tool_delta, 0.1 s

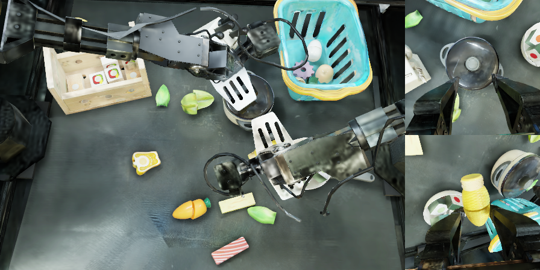R 155 712 257, 9 90 43, -36 -37 85, 34. L 92 703 388, 44 87 23, 48 -1 -88, 49. Camera 826, 1 93 37, 100 -2 0

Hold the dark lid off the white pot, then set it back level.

R500500500500500500466 L501498502500500500501
